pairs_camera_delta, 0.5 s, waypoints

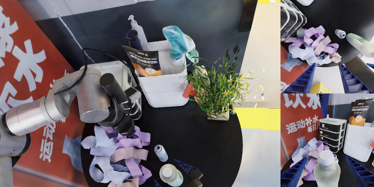R 89 263 774, -62 -57 54, 73 -67 13, 96. L -49 124 786, 27 41 87, 75 48 -46, 56. Camera 1063, -24 -45 -86

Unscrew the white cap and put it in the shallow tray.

R: position x=+27 y=+48 z=+95 rotation rx=+6.4 ry=+4.6 rz=+14.3 grip=+1 | L: position x=+91 y=+87 z=-48 rotation rx=+0.8 ry=+3.4 rz=+10.6 grip=+1
